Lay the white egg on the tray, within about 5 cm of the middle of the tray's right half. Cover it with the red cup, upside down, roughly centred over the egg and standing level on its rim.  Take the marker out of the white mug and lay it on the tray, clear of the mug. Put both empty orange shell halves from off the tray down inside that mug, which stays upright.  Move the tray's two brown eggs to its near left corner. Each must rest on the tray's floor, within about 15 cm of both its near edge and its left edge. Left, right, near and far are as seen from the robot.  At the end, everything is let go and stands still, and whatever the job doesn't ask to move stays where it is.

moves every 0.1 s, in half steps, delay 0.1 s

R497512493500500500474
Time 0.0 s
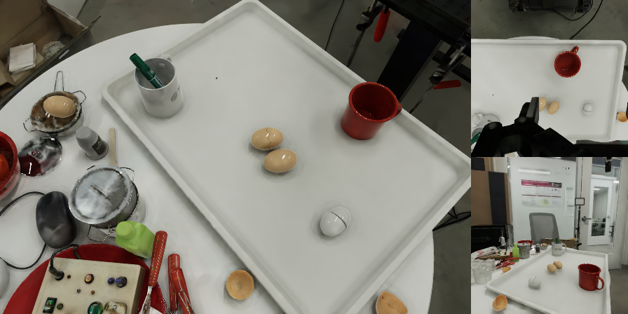C562 R566531356506600500565496424087e653447433

R494522485500500500474
R485556461500502500477
R478584438501502502488
R470616415
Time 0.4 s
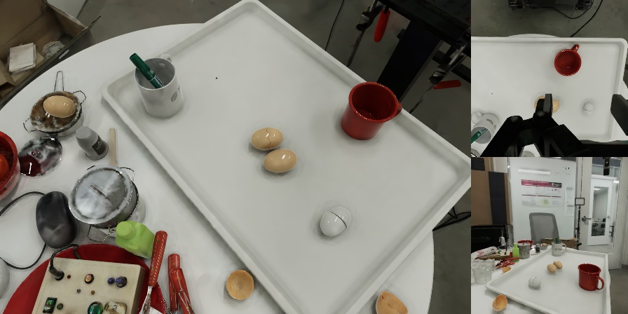C562 R564536353504600499565497424060e649446430

R466636401502504499500
R462648392
R461652388501506497500
R460652387
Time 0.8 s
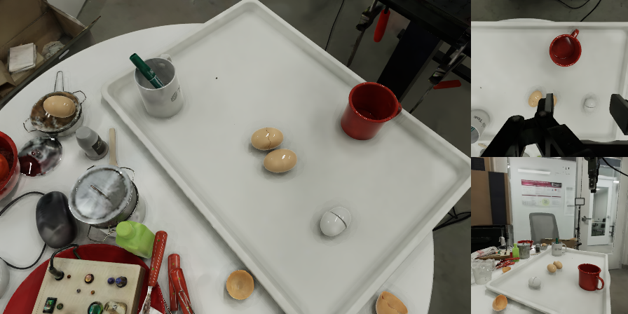C562 R559556340503600500564498423061e636443418

R457648384499506498500
R453646381
R450646382503504501500
R448648383
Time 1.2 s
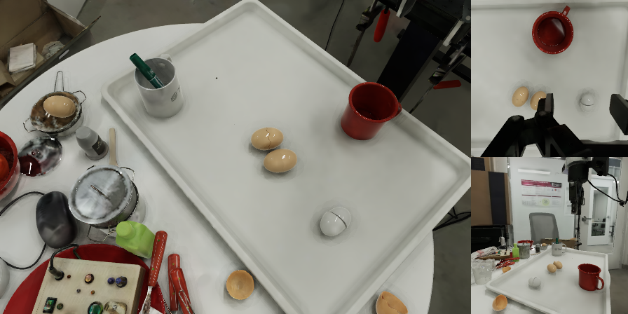C562 R555577325503600499562497422061e618446400

R447650381503504503500
R446652379
R444654380502504504500
R442656381
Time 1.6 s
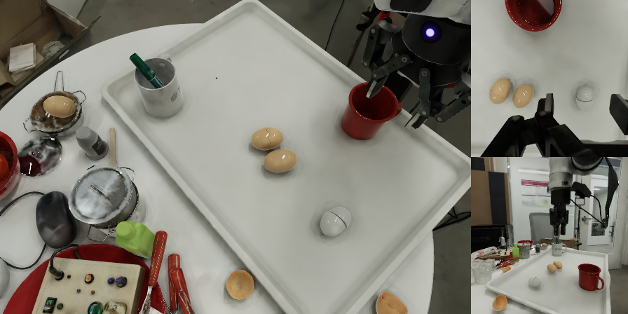C562 R550598310502600499561498421061e601457382

R440656384502504504500
R443650398502504506500
R446644410502504506500
R455616436502502506500
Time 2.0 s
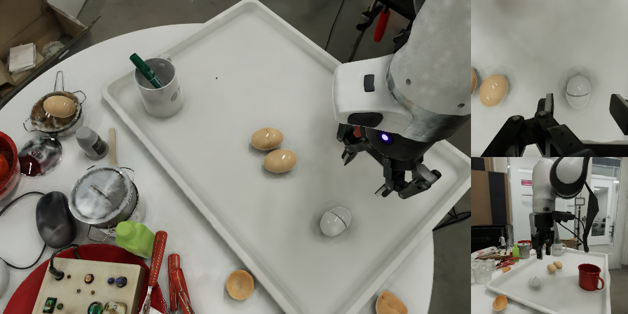C562 R545620296503600499559498420061e590473368

R465588459
R470550476
R476520484
R480502489
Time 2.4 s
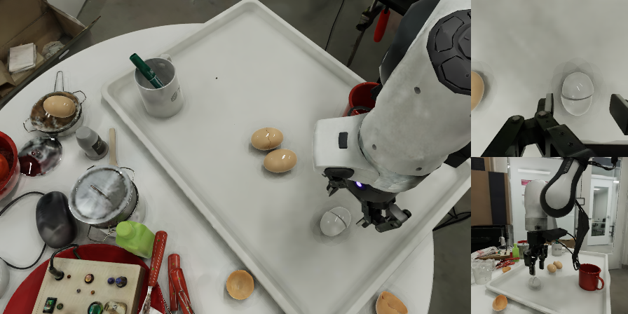C562 R543631292503600500559498419061e586483361

R483496492
R485496496
R488498497
R490500498
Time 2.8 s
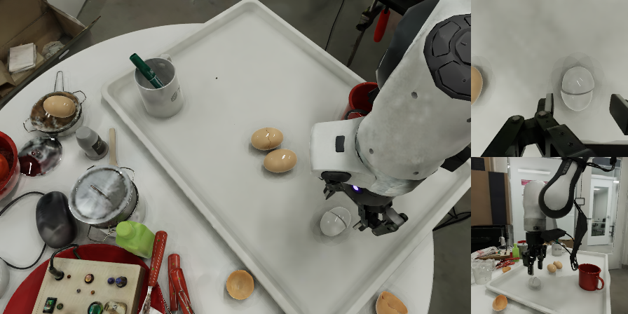C562 R541631291501600499559499419061e586484361

R496500500
hold
hold
hold
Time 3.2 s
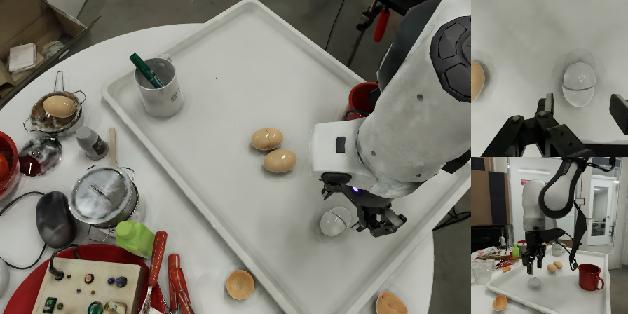C562 R541631291500600500559500419061e586484360

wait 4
R504510498500502500500
R505522496500504500500
R506544493
R503564492
R501568491
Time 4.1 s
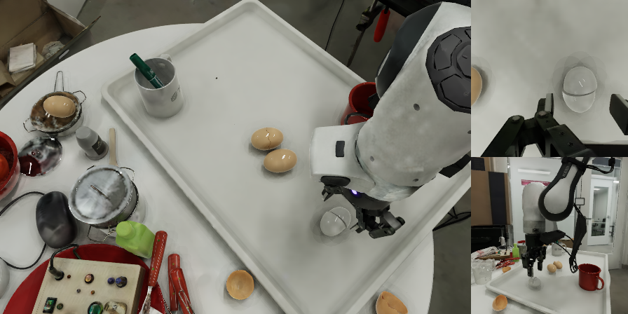C562 R542635291501600501558501419061e586487359

R496564491
R493550490
R493536488
R493518488
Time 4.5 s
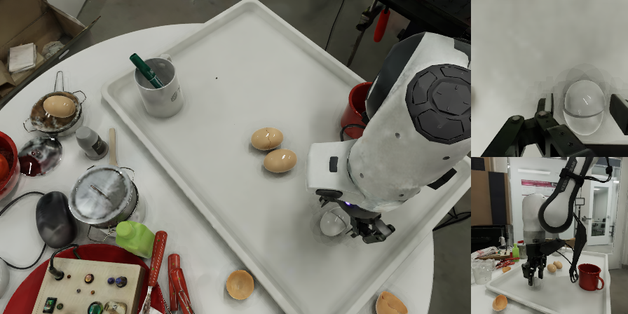C562 R542643291501600502558501418061e585492356

R493508490
R494502492
R494500492
R497500493496502502460
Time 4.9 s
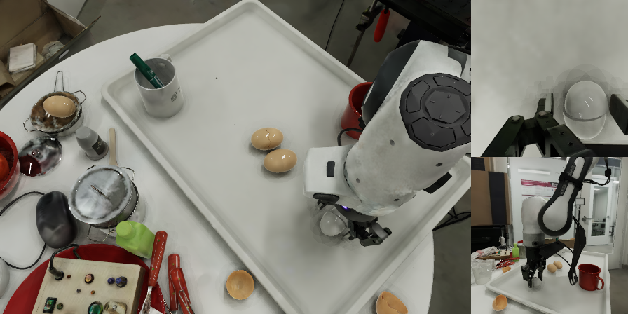C562 R542644291501600502558501418061e584494356

R497500493496502502460
R498502494496502502460
R498502496498500501460
R500502500498500501460
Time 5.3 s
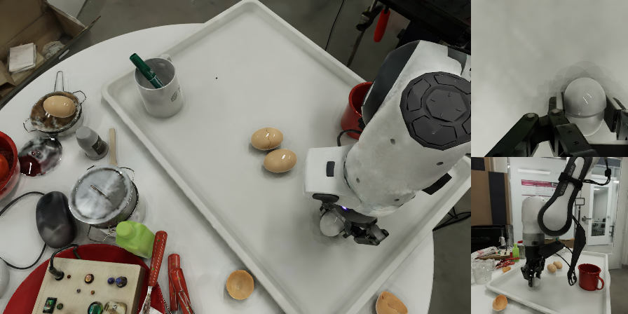C562 R541644290500600500557500418041e584494356

R501502502500500500460
R503502501500500500460
R503502503
R503502503
hold
R503502503
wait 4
R502486504
R502472504
R489436526
R475400548
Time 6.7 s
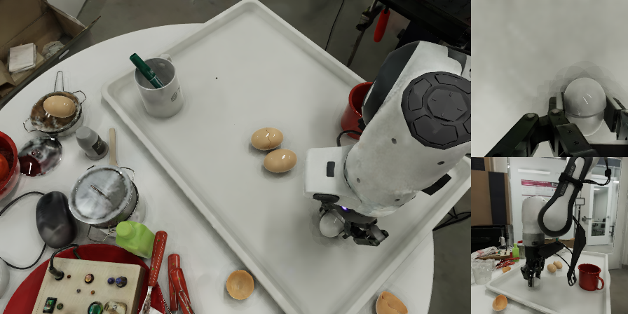C562 R541644290500600500557500418041e584492357

R448388592
R430388630
R419404661
R417420673
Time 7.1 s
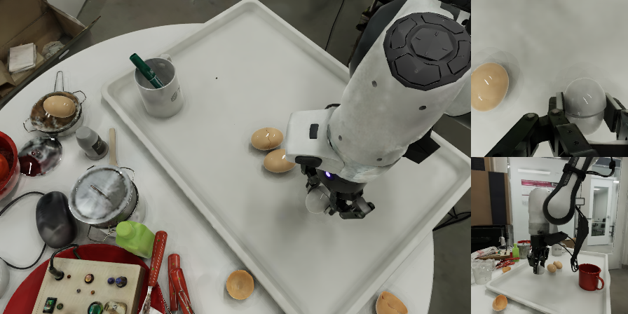C562 R530632303498600500556501417041e582484365

R421438671
R423450666
R424464659497494497490
R423474655497494499490
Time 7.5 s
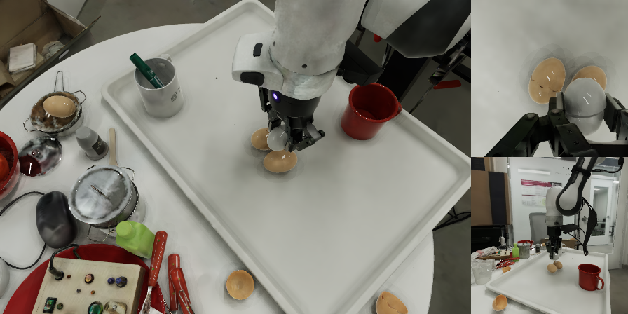C562 R516628330499600502556502417041e576477378

R419486652497496499490
R419496650
R416506645496496500490
R415518641496494500490
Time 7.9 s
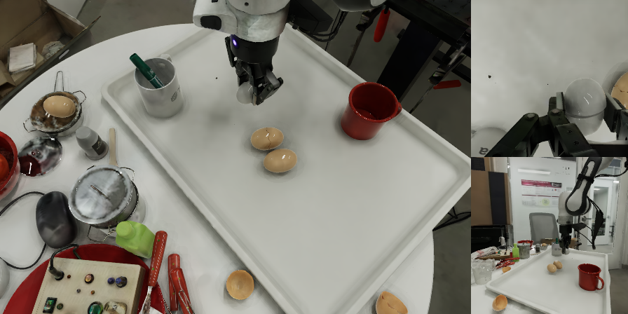C562 R503629355499600502556502417041e571477389

R431546603496494500490
R444570568496496500490
R465572524496496500490
R474566496496494500490
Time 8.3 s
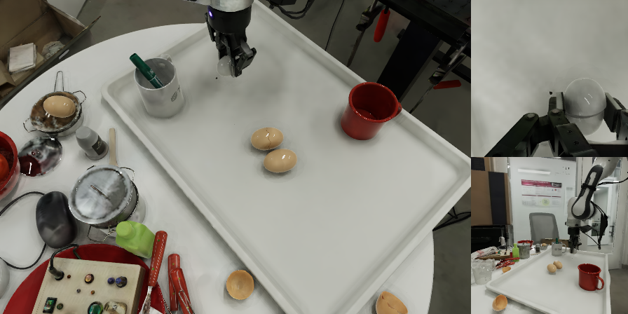C562 R496637371500600502556502417041e565482396

R478548485496494500490
R478532485
R478512485
R479500487
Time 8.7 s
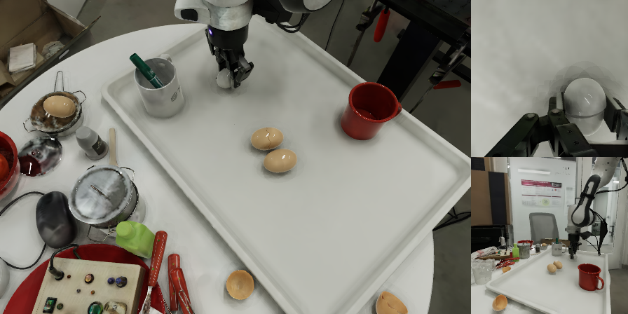C562 R496644371500600501556501417041e561488395

R482496488
R485496489
R489496489
R494496492
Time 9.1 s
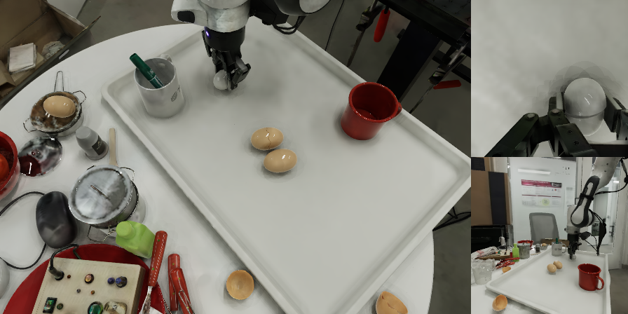C562 R494644370499600501558501418041e561489395

R498496496499500498514
R502498499499502498513
R503498503499502498513
R503498503501500497506
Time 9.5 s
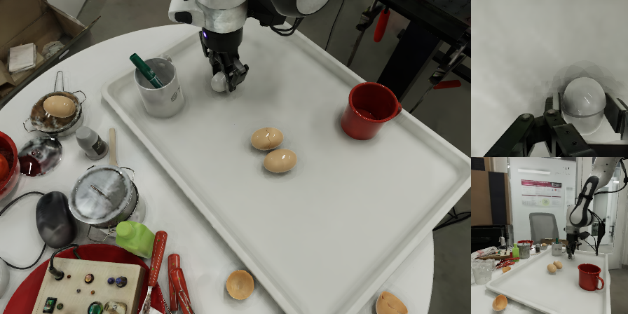C562 R493644369499600500558500418054e561490395

R504498505
R503498503
hold
hold
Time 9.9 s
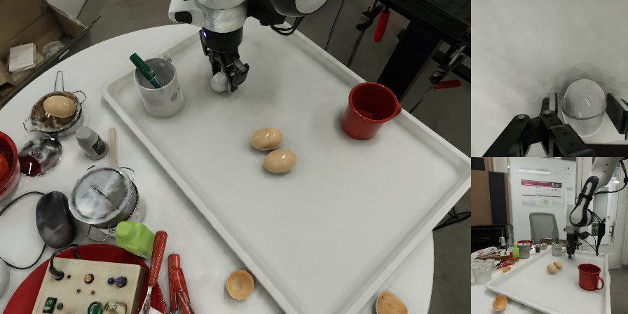C562 R494644369500600500558500418054e561490395

hold
R500484500
R500472500
R493432499500508504500
R488398497499514507500
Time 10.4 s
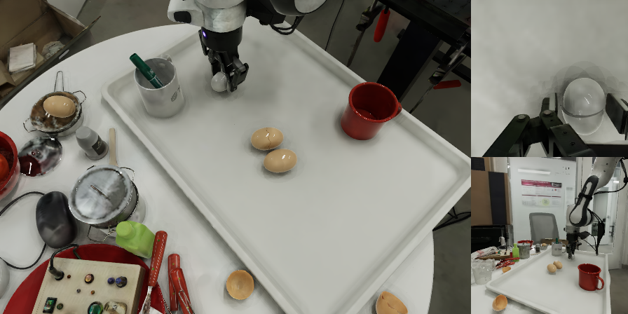C562 R492642369499600500558500418054e562488395

R470370491499536518491
R460358487498554527491
R449372483499568533494
R443394479498576540500
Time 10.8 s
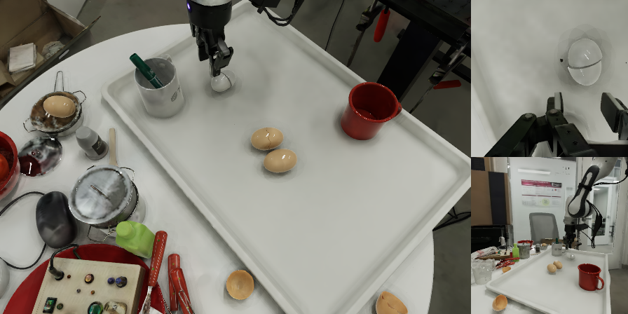C562 R484625367489599500539504408044e567480392

R437418475497580543500
R433434476497582545500
R425440478496582545500
R416440477496580547500
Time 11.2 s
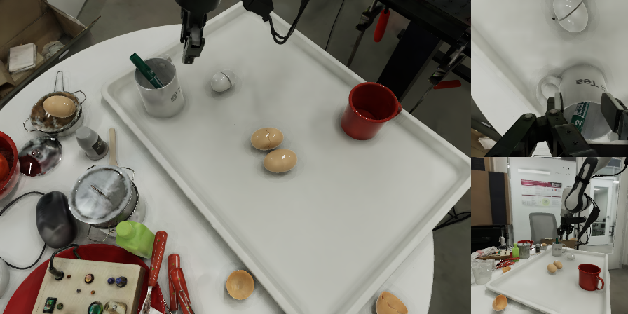C562 R475613363472596507499507400044e576477380

R406456479496574547500
R401472482497568545500
R414500491500546535500
R429522502501528523500
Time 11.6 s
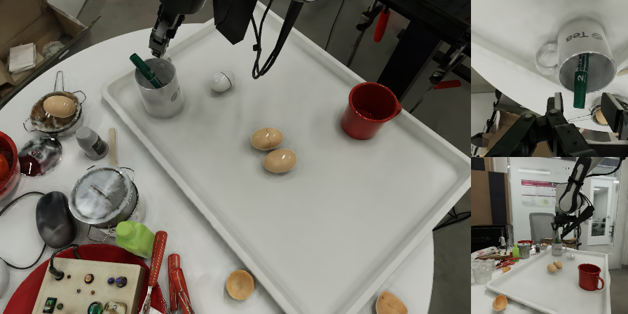C562 R464607360459590517465502407044e581482368

R450522506502516514500
R463512509502510510500
R471498504501506508500
R478490501499504509500
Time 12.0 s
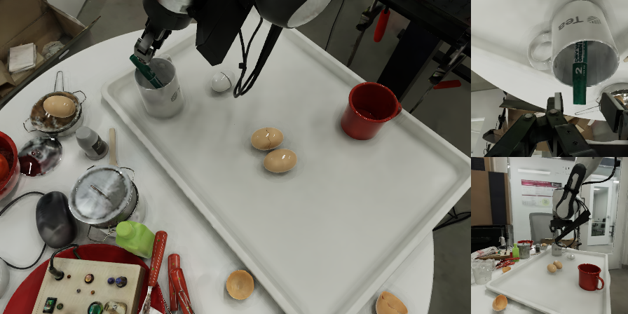C562 R460611361457588521460502409044e580488363

R483488501499504507500
R486490502501504506500
R489492500
R493496499
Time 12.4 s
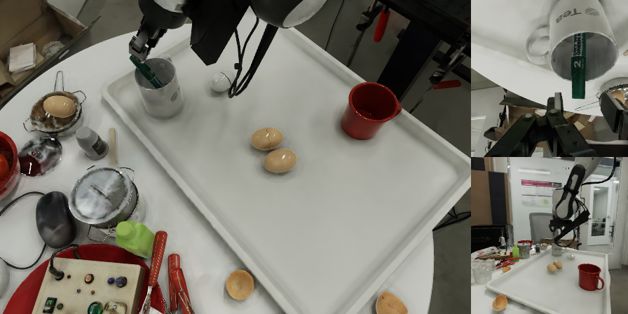C562 R458609361456587521458501409044e580489363

hold
hold
hold
hold
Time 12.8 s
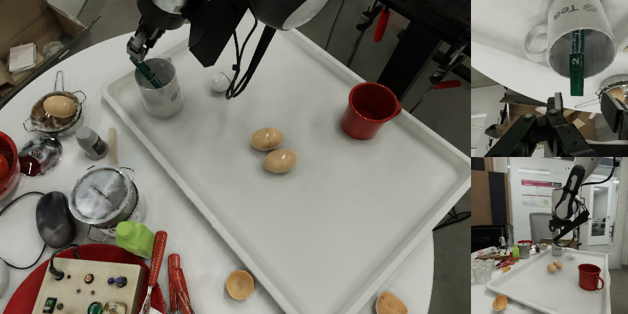C562 R458610361455587522458501409044e580490362

hold
hold
hold
hold
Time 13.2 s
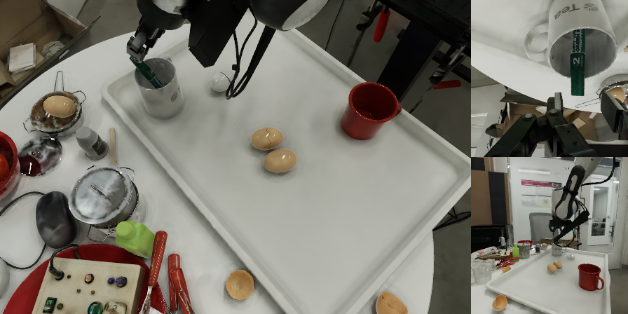C562 R458609361455586522458501409044e580491362

hold
R496508500
R490518502
R481534506
R469550509
R467554510
R468554507
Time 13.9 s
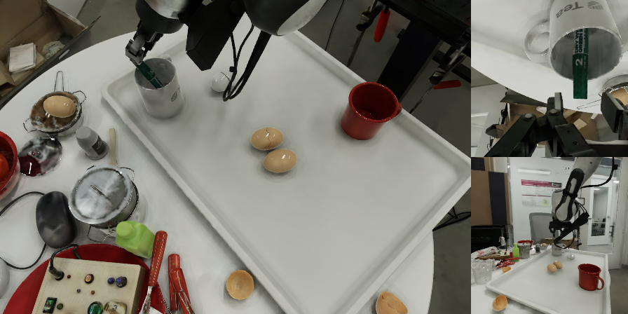C562 R456614363455586523457502410044e578494362

R475544502
R480534498
R486520493
R490512491
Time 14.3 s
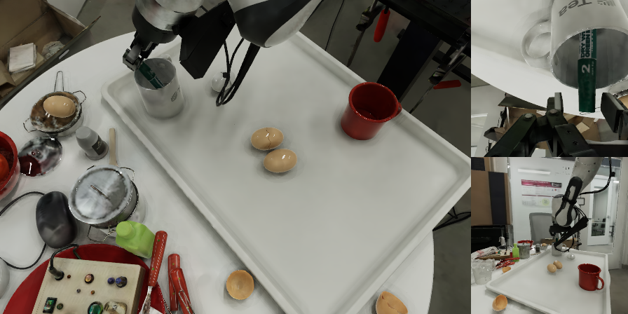C562 R453619364454586523457502410044e575499362

R494506492
R497506493
R498506494495500498460
R498508494495500498460
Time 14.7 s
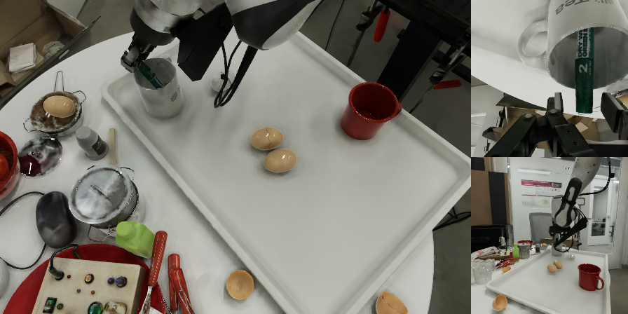C562 R452619363454586523458501409041e575500362

R498506496497500497460
R499502498497500499469
R499500498499500498479
R502500499500500500480
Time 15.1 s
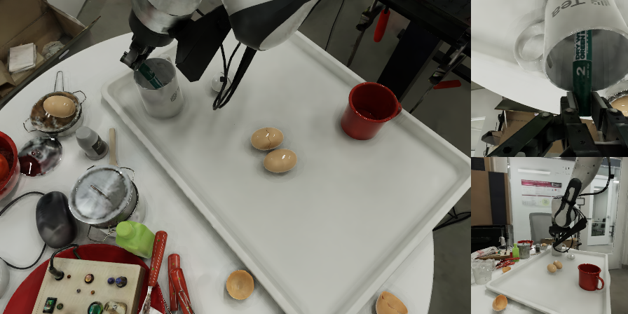C562 R452620363455587522457500410020e574500363

R502500499500498500480
hold
hold
hold
hold
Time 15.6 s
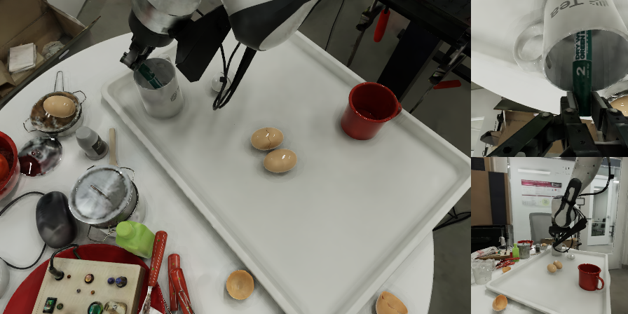C562 R452620363455587521458500409020e574499364

R503486501
R503472501
R496436506
R491404508
R493364514
R502340519502504495490
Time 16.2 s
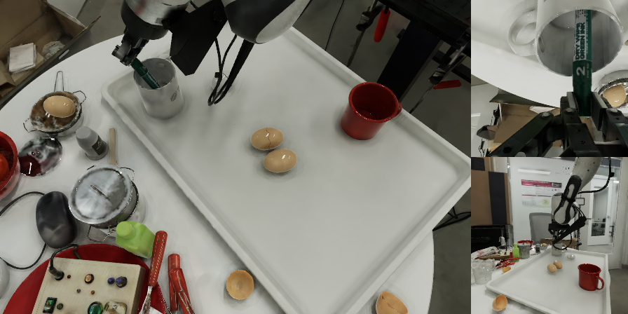C562 R448611362452586519459498409020e575495365

R523344508499506487490
R543358494497508482490
R579420460485514465490
R604476434474518450490
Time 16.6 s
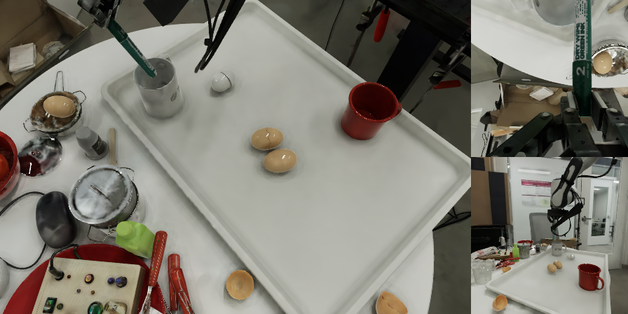C562 R448590360457589518456497410020e578484369

R614546416467522442490
R606590411464522441490
R591618418465522443490
R582632421467522444490
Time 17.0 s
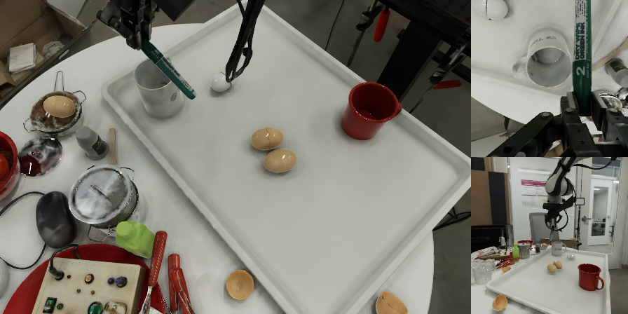C562 R466598346486599502446494416020e576481374

R573640421467524444490
R569644418467524444490
R567644417467524444490
R566644415467522444490
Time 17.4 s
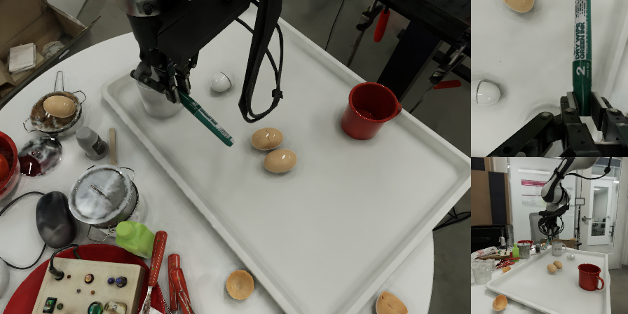C562 R479618333513598483435495424020e568492376

R549638436476516458490
R530632454485512470490
R514606477494508481490
R507580486499504487490
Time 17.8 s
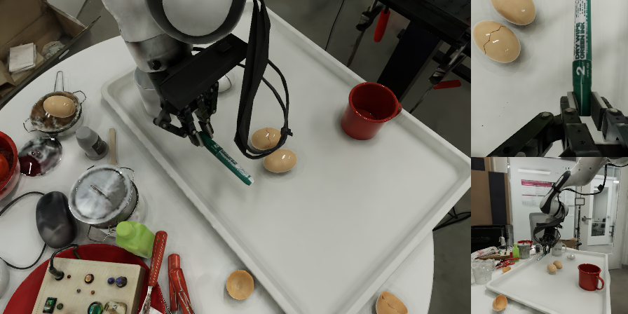C562 R485636326527592470429497429020e561507378

R503554492502502490490
R503538497503502492490
R504524498504502494490
R507518501504502494490
